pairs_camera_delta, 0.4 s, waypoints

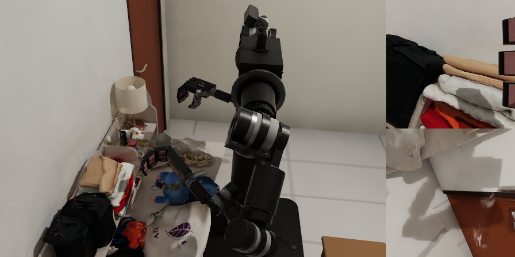R -26 -143 2229, -90 44 -5, -20 -31 93, 80, tips -30 89 163, -7 172 196, -12 197 173, -8 218 144. L -173 216 1631, -54 30 79, 73 64 26, 57, tips -23 -98 158, -24 -156 169, -32 -177 144, -31 -196 117. Camera 1392, 0 -83 -56

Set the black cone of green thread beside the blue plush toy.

R: position x=-34 y=+88 z=-117 rotation rx=-17.4 ry=-11.8 rz=-15.4 grip=-1 thumb thumb_x=+0 thumb_y=+0 thumb_z=+0 middle middle_x=+0 middle_y=+0 middle_z=+0 ring ring_x=+1 ring_y=+1 ring_z=+0 | L: position x=-63 y=-114 z=+91 rotation rx=+8.4 ry=+21.6 rz=-3.1 grip=-1 thumb thumb_x=+0 thumb_y=+0 thumb_z=+0 index index_x=+0 index_y=+1 index_z=+0 middle middle_x=+0 middle_y=+1 middle_z=+0 ring ring_x=+0 ring_y=+0 ring_z=+0
